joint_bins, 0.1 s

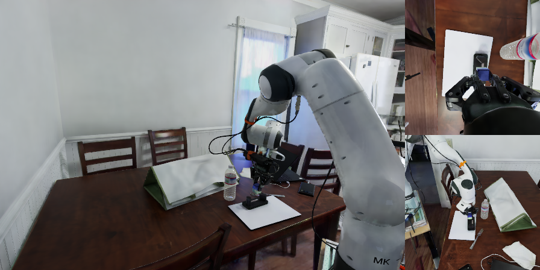R joints -11 31 -39 -119 45 132 35, 395 -401 108, 12 18 -98, 91 -42 3, 32. Camera 89 553 588, 55 -81 -21, -82 -57 2

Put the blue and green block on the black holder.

126 132 131 129 131 130 126 1
